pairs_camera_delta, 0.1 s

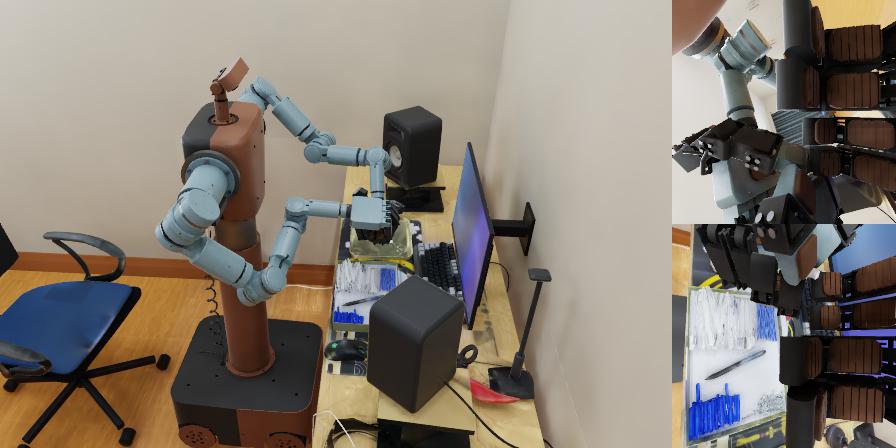R 140 11 1804, 4 60 80, -88 -36 32, 9, tips -71 -82 99, -69 -99 104, -47 -109 102, -14 -82 62, 5 -92 53. L 121 9 1803, -44 -10 -89, -27 96 3, 7, tips -71 86 96, -68 103 101, -42 104 94, -12 82 60, 8 92 54. Camera 1272, 0 -83 -56

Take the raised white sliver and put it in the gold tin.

R: position x=+0 y=+0 z=-1 grip=+1 ring ring_x=+0 ring_y=+0 ring_z=+0 | L: position x=+0 y=+0 z=+0 grip=-1 thumb thumb_x=+0 thumb_y=+0 thumb_z=+0 index index_x=+0 index_y=+0 index_z=+0 ring ring_x=+0 ring_y=+0 ring_z=+0 little little_x=+0 little_y=+0 little_z=+0
